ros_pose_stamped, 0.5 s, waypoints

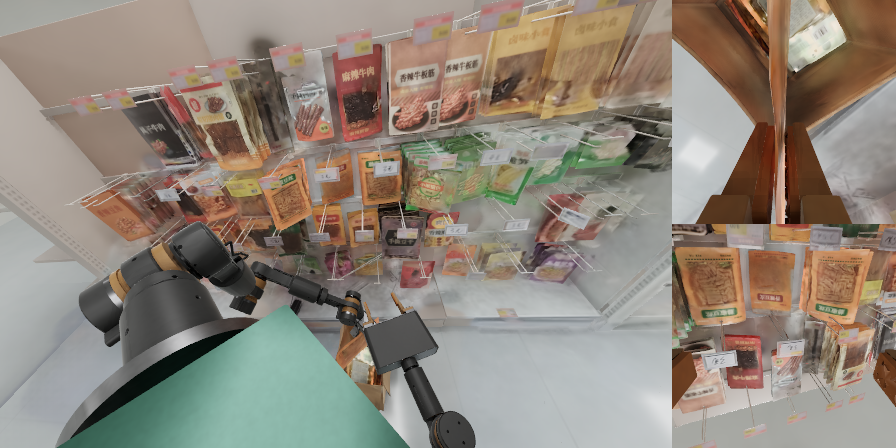R 378 271 800, 45 89 5, -89 45 -1, 72. L 407 392 418, 9 0 -100, 9 100 1, 4. Base. Head 49 43. Camera 126 40 1356, 45 64 -62, 73 -66 -16
right_pose: {position: {x: 0.3780, y: 0.2706, z: 0.7997}, orientation: {x: -0.362, y: 0.587, z: 0.376, w: 0.618}}
right_gripper: {position: 0.0718}
left_pose: {position: {x: 0.4072, y: 0.3916, z: 0.4184}, orientation: {x: 0.045, y: 0.998, z: 0.001, w: 0.045}}
left_gripper: {position: 0.0035}
base: {forward: 0.0000, left: 0.0000, turn_left: 0.000}
head: {pan: 0.851, tilt: 0.752}

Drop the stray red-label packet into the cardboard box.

right_pose: {position: {x: 0.3780, y: 0.2707, z: 0.7997}, orientation: {x: -0.362, y: 0.587, z: 0.376, w: 0.619}}
left_pose: {position: {x: 0.3970, y: 0.3932, z: 0.2972}, orientation: {x: 0.046, y: 0.989, z: -0.003, w: 0.140}}
left_gripper: {position: 0.0018}
head: {pan: 0.849, tilt: 0.752}
